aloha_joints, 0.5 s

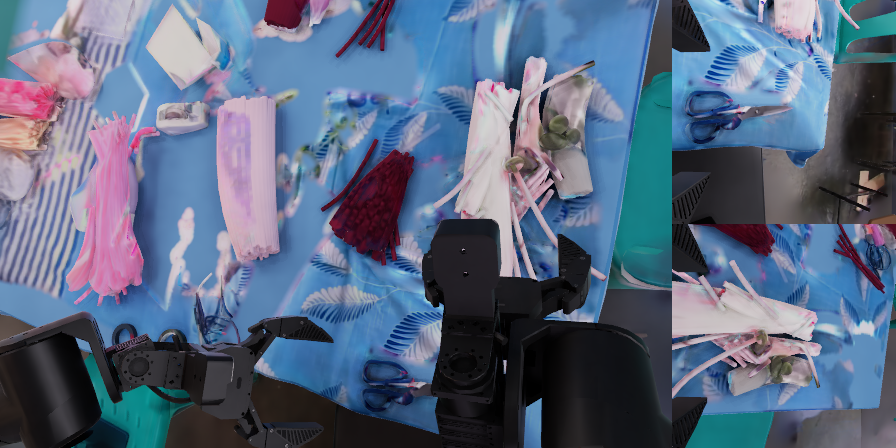R joints -7 -32 20 -137 -98 53 -88, 407 -147 132, 65 0 -76, 1 -100 0, 108. L joints -47 80 -71 -148 41 38 -30, 215 70 108, -3 -64 -76, -100 4 0, 104. Camera 302 -197 720, 19 41 -89, 7 -91 -40
[-0.825, 1.391, -1.244, -2.582, 0.713, 0.662, -0.516, 0.97, -0.116, -0.554, 0.357, -2.395, -1.704, 0.918, -1.533, 1.00]

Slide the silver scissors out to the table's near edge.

[-0.828, 1.476, -1.234, -2.580, 0.709, 0.586, -0.569, 1.00, -0.129, -0.589, 0.386, -2.398, -1.707, 0.873, -1.526, 1.00]
